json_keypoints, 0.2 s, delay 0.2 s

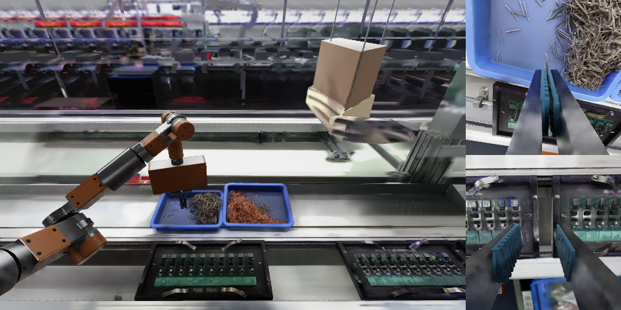R 394 -682 111, 26 0 -96, 0 -100 0, 33. L 576 157 100, 1 1 -100, 25 -97 -1, 1. Base. Camera 53 2 607, 85 -1 -53, -1 -100 0
{"right": {"points": [362.3, -681.2, 227.1, 394.1, -655.0, 111.3, 394.0, -708.3, 111.4]}, "left": {"points": [575.1, 155.5, 220.1, 578.3, 146.8, 100.0, 573.1, 167.3, 100.2]}, "base": [0.0, 0.0, 0.000]}

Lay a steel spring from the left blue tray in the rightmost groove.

{"right": {"points": [362.3, -681.3, 227.1, 394.1, -654.9, 111.2, 394.0, -708.4, 111.4]}, "left": {"points": [532.2, 111.4, 261.0, 532.9, 102.2, 141.0, 531.0, 122.1, 141.1]}}
